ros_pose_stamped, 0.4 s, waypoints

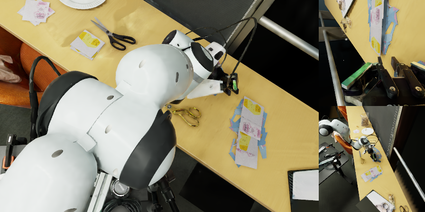R 506 -606 63, -23 -80 -56, 15 54 -83, 29. Camera 156 -197 852, 34 -16 -93, -5 -99 15
pose: {position: {x: 0.5058, y: -0.6060, z: 0.0626}, orientation: {x: -0.123, y: -0.874, z: 0.465, w: 0.068}}
gripper: {position: 0.0289}

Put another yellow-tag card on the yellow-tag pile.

pose: {position: {x: 0.5028, y: -0.6279, z: 0.0557}, orientation: {x: -0.127, y: -0.878, z: 0.456, w: 0.067}}
gripper: {position: 0.0287}
